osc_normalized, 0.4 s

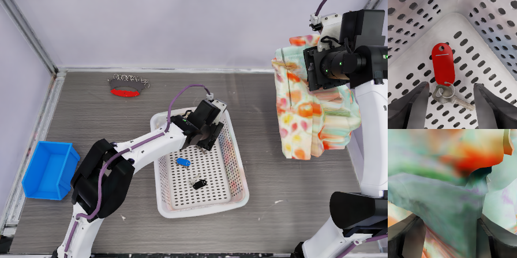R 431 -336 327, 68 -8 -73, 15 -96 24, 44. L 405 -51 41, 49 -31 -81, -53 -85 1, 47. Camera -11 -2 841, 49 -1 -87, 0 -100 1

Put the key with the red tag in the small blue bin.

[0.000, 0.000, 0.000, 0.000, 0.000, 0.000, 1.00, 0.000, -0.002, -0.005, 0.003, -0.009, -0.006, -0.02]
